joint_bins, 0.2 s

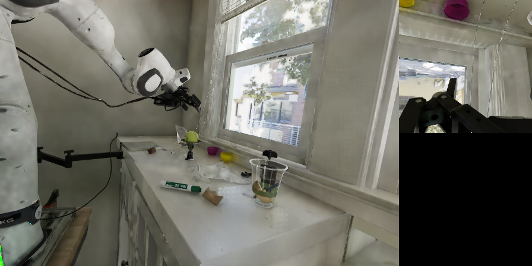R joints 21 -12 12 -137 12 181 -8, 555 335 222, 70 42 -58, -51 86 1, 88. Camera 305 -587 236, 30 95 -13, 95 -29 9

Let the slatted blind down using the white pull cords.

127 128 129 128 128 128 128 255
